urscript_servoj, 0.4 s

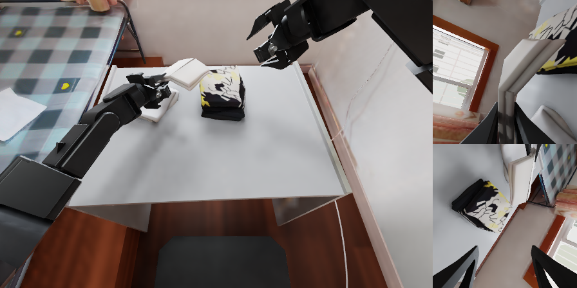R joints -65 30 53 -94 13 71 10, 634 -71 295, 43 51 -74, 50 56 67, 64. L joints 24 -30 -29 81 -29 -14 7, 681 185 172, 84 -51 -16, -35 -30 -89, 18. Torso joints 60. Base. Camera 219 27 572, 50 0 -86, 0 -100 0
servoj([-1.1288, 0.5234, 0.9263, -1.6379, 0.2308, 1.2425, 0.1725]) # right
rq_move(91) # right
servoj([0.4232, -0.5251, -0.5011, 1.4088, -0.5087, -0.2473, 0.1176]) # left
rq_move(210) # left
set_torso([0.060])
set_base([0.000, 0.000, 0.0000])

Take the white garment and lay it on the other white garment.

servoj([-1.1571, 0.5421, 0.9678, -1.6428, 0.1997, 1.2163, 0.1831]) # right
rq_move(88) # right
servoj([0.4400, -0.6037, -0.5486, 1.3942, -0.6887, -0.1984, 0.0774]) # left
rq_move(255) # left
set_base([0.000, 0.000, -0.0001])
